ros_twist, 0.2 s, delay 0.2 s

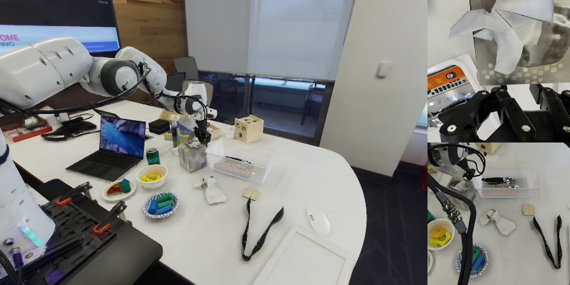R 788 -22 110, 7 -1 -100, 37 93 2, 38. Camera -49 -614 642, 76 47 -45, 52 -85 -2

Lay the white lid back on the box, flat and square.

twist: {linear: {x: -0.048, y: -0.016, z: 0.000}, angular: {x: -0.01, y: 0.01, z: -0.50}}
gripper: {position: 0.038}
